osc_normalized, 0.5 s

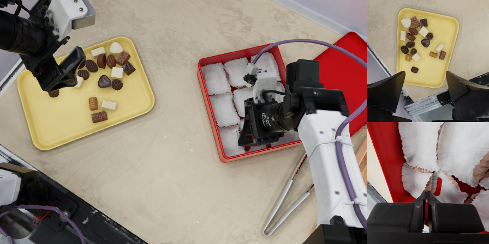R 358 -33 31, -16 48 -86, 68 -58 -45, 2. L 264 348 179, 43 -23 -88, -45 -89 1, 87. Camera 153 -2 751, 22 14 -96, 53 -85 0

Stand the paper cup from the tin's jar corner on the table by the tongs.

[0.038, 0.007, 0.306, 0.000, 0.000, 0.000, 0.97, 0.000, 0.000, 0.000, 0.000, 0.000, 0.000, -1.00]
